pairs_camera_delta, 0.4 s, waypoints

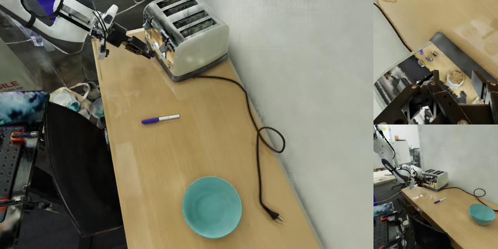R -141 -268 959, 83 40 39, -38 -12 92, 49. Camera 804, 0 -46 -89

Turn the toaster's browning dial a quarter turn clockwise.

position x=+20 y=+2 z=+17 rotation rx=+0.2 ry=+0.1 rz=-0.2 grip=-1
